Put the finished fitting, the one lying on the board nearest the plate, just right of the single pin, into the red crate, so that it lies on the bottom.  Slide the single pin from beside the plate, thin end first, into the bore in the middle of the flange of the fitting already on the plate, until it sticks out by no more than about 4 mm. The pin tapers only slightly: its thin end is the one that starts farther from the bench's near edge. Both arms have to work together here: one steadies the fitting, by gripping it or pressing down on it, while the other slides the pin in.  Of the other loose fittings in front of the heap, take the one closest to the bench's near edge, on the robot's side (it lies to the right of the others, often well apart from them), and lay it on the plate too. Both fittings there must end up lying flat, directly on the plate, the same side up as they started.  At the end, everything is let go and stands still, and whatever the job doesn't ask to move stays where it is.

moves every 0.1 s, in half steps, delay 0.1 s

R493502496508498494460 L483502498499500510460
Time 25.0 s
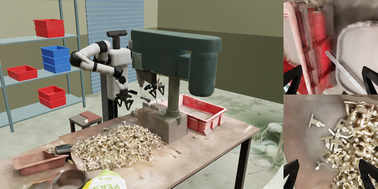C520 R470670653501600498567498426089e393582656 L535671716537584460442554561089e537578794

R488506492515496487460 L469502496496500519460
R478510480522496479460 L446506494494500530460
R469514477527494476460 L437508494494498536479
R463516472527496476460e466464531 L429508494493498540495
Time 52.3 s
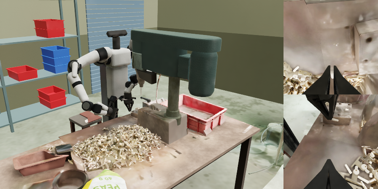C520 R459679655546547575585500447000e388597656 L478688684512597481580502559005e538604746

R531504540497496500500 L517504564510504501496
R542504558499494501500 L517504581510506504496
R531504540 L513500550506504503496
R530502538500496500500 L513500550506504503496e507466528
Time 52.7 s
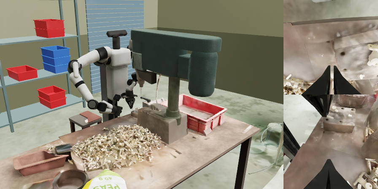C520 R465680663544548576587500450000e388597656 L480688696510599486581500558005e541599753

R534504545 L512502560507508504496e506460532
R542504561500494500500 L516502577510508504496
R533502541 L515502552507504501496
R533502538499496499500 L509508546506506503496
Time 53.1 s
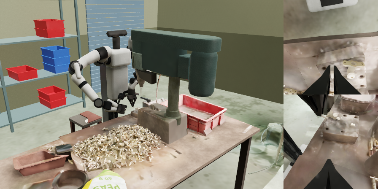C520 R471681672541548578588501453000e390598655 L482689708507599491583499555005e542593760

R537504551497496500500 L508516551504508504496
R545504566 L510520566507508504496
R549504565500494500500 L509510538
R546506559 L505500507
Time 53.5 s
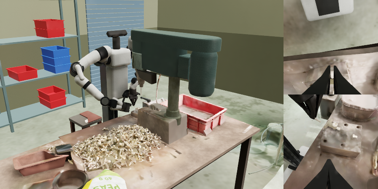C520 R478682682538549578589501455000e392601655 L483691719504600495585500552005e542591766

R545502558499494499500
R527502539
R522506529
R519510526
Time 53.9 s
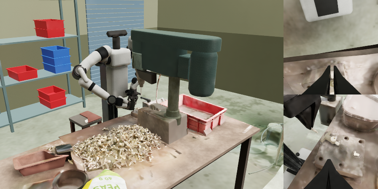C520 R485683691536550579591500458000e396605654 L483692720504600495585500552005e542590767

R520510532
R518508528
R511510524
R508506521
